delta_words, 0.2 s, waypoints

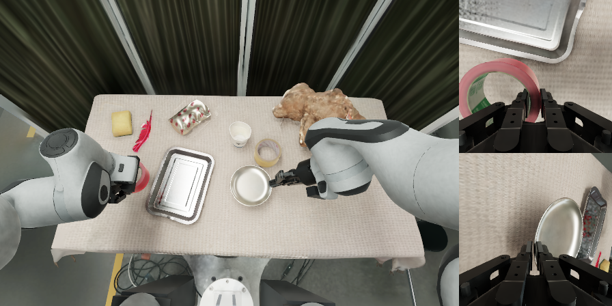R 145 771 219, -67 74 -4, -74 -67 -6, 5. L -321 739 195, 0 100 0, -2 0 -100, 15. Camera 837, -1 92 39, 100 1 0

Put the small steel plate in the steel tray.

R left 36 up 1 near 1 tipright 2 close 5 L close 15
